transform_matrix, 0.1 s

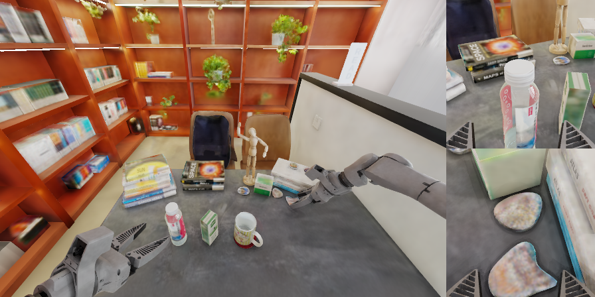R 397 -326 26, 33 37 -87, 74 -67 0, 79. L 157 227 171, 78 -36 -50, -42 -91 0, 85. Base. Camera -113 25 649, 84 -1 -55, 0 -100 0
right matrix: 0.581 0.742 0.334 0.397 0.643 -0.670 0.371 -0.326 0.499 -0.001 -0.867 0.026; gripper: 0.079
left matrix: 0.454 -0.422 0.785 0.157 -0.212 -0.907 -0.365 0.227 0.865 -0.001 -0.501 0.171; gripper: 0.085
base: 0.000 0.000 0.000

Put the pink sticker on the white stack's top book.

right matrix: 0.581 0.742 0.334 0.398 0.643 -0.670 0.371 -0.323 0.499 -0.001 -0.867 0.023; gripper: 0.080
left matrix: 0.454 -0.421 0.785 0.157 -0.212 -0.907 -0.364 0.228 0.865 -0.001 -0.501 0.171; gripper: 0.086
